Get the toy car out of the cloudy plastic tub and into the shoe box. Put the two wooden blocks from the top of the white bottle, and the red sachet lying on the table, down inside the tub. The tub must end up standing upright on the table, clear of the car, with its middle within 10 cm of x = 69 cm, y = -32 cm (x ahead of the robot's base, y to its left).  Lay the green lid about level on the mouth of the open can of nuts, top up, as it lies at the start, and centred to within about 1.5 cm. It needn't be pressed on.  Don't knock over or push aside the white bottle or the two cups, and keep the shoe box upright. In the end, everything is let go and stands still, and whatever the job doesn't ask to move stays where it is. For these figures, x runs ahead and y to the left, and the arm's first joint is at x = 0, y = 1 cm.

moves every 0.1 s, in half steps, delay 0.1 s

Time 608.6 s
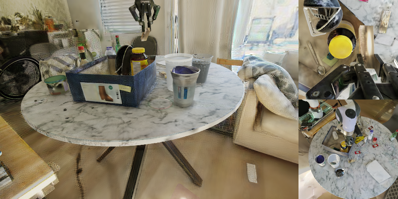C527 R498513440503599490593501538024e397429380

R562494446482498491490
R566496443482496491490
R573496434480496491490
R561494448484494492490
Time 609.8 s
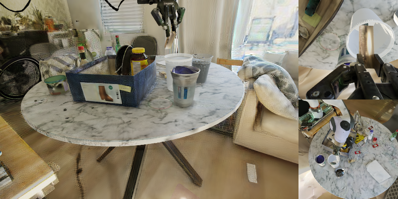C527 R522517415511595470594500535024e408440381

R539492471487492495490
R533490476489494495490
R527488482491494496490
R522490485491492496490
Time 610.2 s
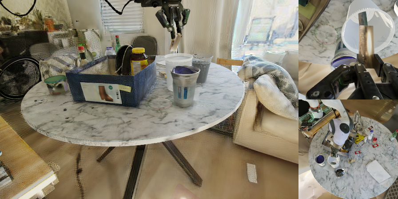C527 R526518411512593466594500535024e410443381

R522492485491492496490
R522494485489492495490
R524494486489494495490
R524494488491494496490
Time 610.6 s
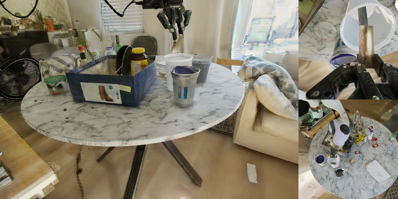C527 R527519409513592464594500535024e411444382

R521490491493494496490
R516486494495494497490
R514484495495494497490
R514482495495494497490
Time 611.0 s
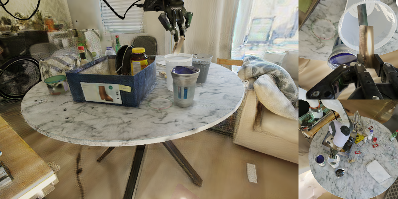C527 R528520408514591462594500535024e411445382

R511486497496494499490
R507492498
R502498499
hold
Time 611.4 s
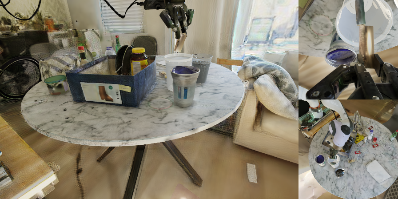C527 R530518408516591461593500537024e412446382

hold
hold
hold
hold
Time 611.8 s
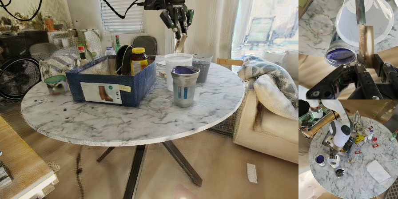C527 R530518408516590460593500538024e412446382

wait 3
R498504499
R498510499
R500524500
R500538500
R500558500
R502572501
R501590502
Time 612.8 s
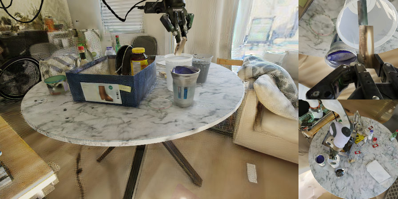C527 R530522407515590459593502538024e412448383

R501594504
R498578508507502498490
R497568510507504496490
R495558511509506496490
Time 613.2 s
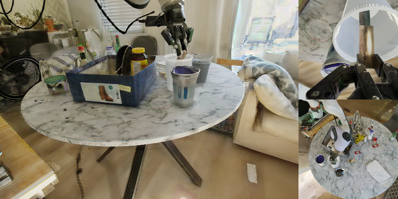C527 R531534406515589457592503540024e413452384

R495552511509506496490
R495542511509506496490
R495538511509506496490
R495534511509506496490
